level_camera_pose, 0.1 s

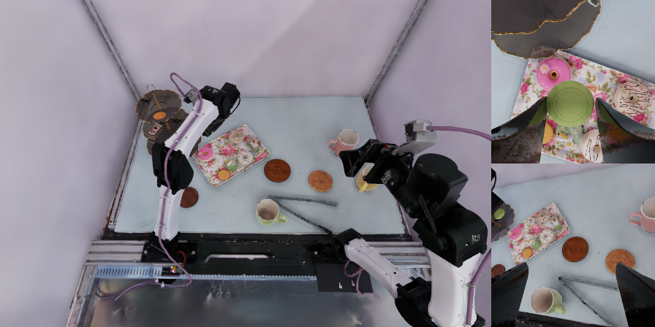R 270 523 329, -19 26 94, 95 31 11, 84. L -169 767 612, -54 74 40, 60 0 80, 45. Camera 951, -2 86 51, 100 2 0
R567631332481526594595531511084 L458692403446574540560500580045

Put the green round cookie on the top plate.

L450671402441560555566497575040
